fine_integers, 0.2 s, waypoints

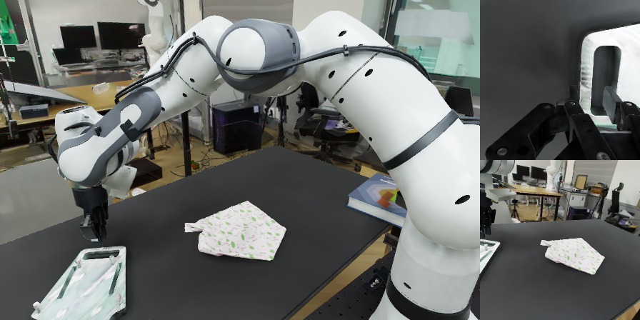R 635 352 54, -1 1 -100, -85 52 1, 33. Camera -120 472 580, 72 -56 -41, -61 -79 0
63484,35245,5399,15292,-27391,-186,3261

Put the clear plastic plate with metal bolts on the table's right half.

63892,35343,5201,15610,-27182,-40,3331
